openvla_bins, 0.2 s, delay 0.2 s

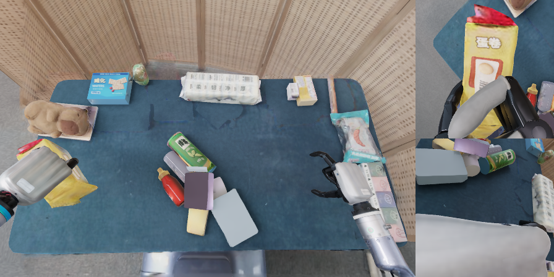R 307 104 652, -75 4 66, -10 -99 -5, 97, tips -34 77 130, -50 160 130, -43 84 83, -61 79 76, -73 80 61. L -372 85 531, -29 30 91, 64 -65 42, 58, tips 17 92 123, 33 144 142, 29 76 82, 46 81 73, 59 83 56. Camera 858, 0 -36 -93

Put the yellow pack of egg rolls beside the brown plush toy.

128 128 128 128 128 128 255 128 128 128 128 128 128 128 128 128 128 128 128 128 128 128 108 121 163 128 115 98 29 128 128 128 128 128 128 128 128 128 128 128 128 128 128 128
